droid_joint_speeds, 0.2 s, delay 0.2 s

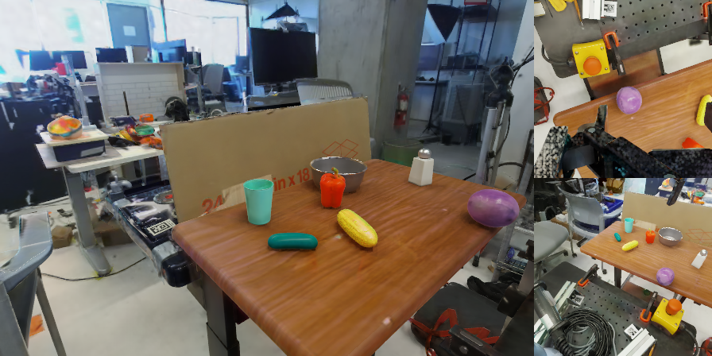R joints -10 -34 -18 -150 0 114 -12, 325 -137 286, 2 17 -98, 21 96 17, 88. Camera 275 431 253, 76 -55 -35, -59 -81 -1

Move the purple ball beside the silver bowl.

[0.10, 0.38, 0.02, -0.08, -0.01, 0.48, -0.01, 0.00]
